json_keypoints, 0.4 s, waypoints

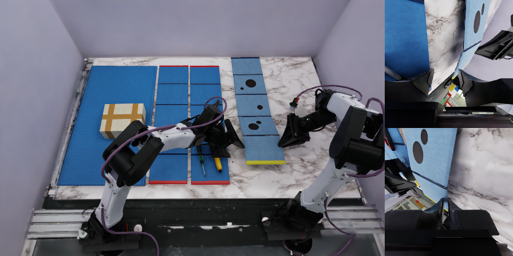R 272 -326 59, 5 58 -81, -7 -81 -59, 9. L 264 -139 39, 7 -75 -66, 17 -64 75, 65. Camera -94 40 851, 49 -3 -87, -6 -100 0
{"right": {"points": [265.6, -396.0, 156.1, 272.7, -314.2, 67.4, 270.7, -337.6, 50.4]}, "left": {"points": [254.8, -49.2, 118.6, 270.7, -166.3, 71.3, 256.5, -111.7, 7.7]}}

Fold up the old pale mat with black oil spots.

{"right": {"points": [275.4, -395.6, 191.1, 283.3, -317.8, 99.5, 281.6, -333.9, 87.9]}, "left": {"points": [267.6, -46.0, 148.7, 287.6, -170.0, 126.9, 279.6, -128.2, 52.0]}}
